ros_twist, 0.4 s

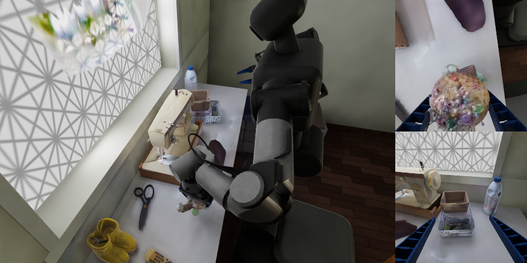R 240 -407 263, 88 39 -27, 41 -91 1, 101. L 187 334 87, -1 -17 -99, -100 6 0, 74. Camera -15 796 901, 30 -69 -66, -92 -40 0

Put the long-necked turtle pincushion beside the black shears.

right_twist: {linear: {x: 0.000, y: 0.000, z: 0.000}, angular: {x: 0.00, y: 0.00, z: 0.00}}
right_gripper: {position: 0.101}
left_twist: {linear: {x: 0.125, y: 0.051, z: -0.013}, angular: {x: 0.04, y: 0.00, z: 0.74}}
left_gripper: {position: 0.034}
